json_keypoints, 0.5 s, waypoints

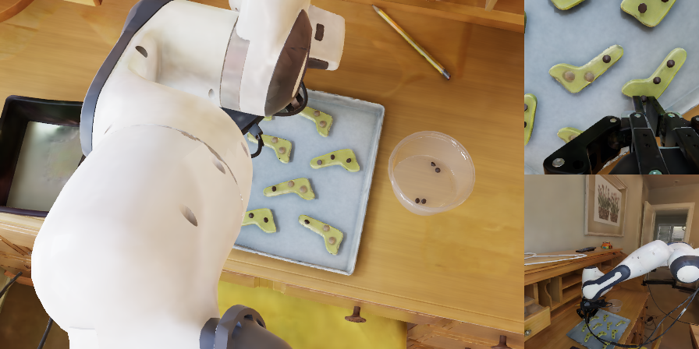R 758 9 29, 6 -1 -100, 75 66 3, 6. Camera 323 -14 843, 36 3 -93, 8 -100 0
{"arm": {"points": [750.9, 10.7, 148.7, 747.9, 0.6, 28.5, 767.7, 17.9, 29.4]}}

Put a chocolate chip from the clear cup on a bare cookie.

{"arm": {"points": [750.6, 11.4, 144.3, 743.0, -2.5, 23.7, 773.0, 23.7, 25.4]}}
